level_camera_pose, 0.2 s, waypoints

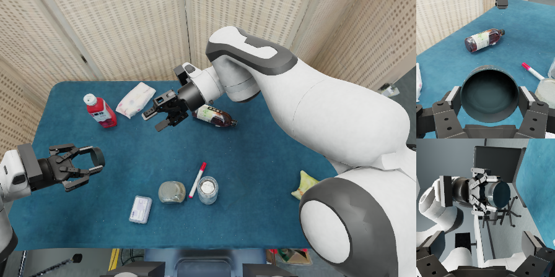R -158 565 287, -83 18 -53, 14 98 11, 85. L -337 629 201, 71 52 47, 55 1 -83, 60. Camera 870, 0 92 39, 100 0 0
R461641322417518447514598511085 L416657300571552547555501417060

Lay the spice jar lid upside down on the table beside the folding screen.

R467639318425545452539589523085 L408666301559571538554500416020
